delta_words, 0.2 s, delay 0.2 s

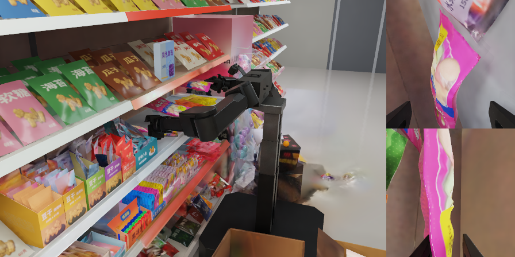R 73 471 2064, -95 -11 -30, 14 -98 -11, 26. L -217 587 1602, -60 37 71, 10 91 -40, 68. Camera 644, 0 34 94, 100 0 0

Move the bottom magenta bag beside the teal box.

R right 0 tipaway 0 close 26 L left 3 down 4 near 5 ccw 1 open 2
